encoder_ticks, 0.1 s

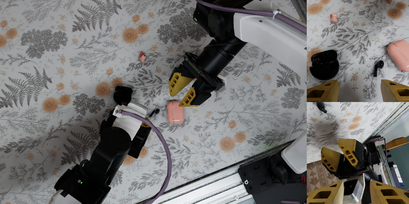R joints 10 105 75 -81 -57 84, 237 -113 144, -37 78 -51, -93 -25 28, 29. L joints -57 89 35 15 -7 -5, 244 -7 68, 54 -57 -62, -72 -69 0, 46. Camera 133 -6 762, 18 -8 -98, -36 -93 1
2156,3245,2899,1129,1400,3002,29,1394,3060,2451,2219,1971,1995,46

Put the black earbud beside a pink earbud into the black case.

2156,3245,2899,1129,1400,3001,29,1389,3098,2453,2231,2031,2048,35
